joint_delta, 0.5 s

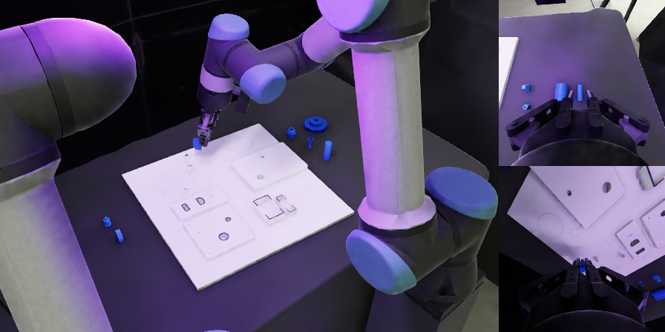R joints -184 -72 118 -146 -81 137, 553 -115 81, 18 15 -97, -64 77 0, 11. L joints -187 -60 92 -93 -90 180, 525 322 78, -48 6 -88, 13 99 0, 26. Camera -272 427 835, 59 -48 -65, -63 -77 0

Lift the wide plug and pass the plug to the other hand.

R626532391609536303489 L500500500500500500501
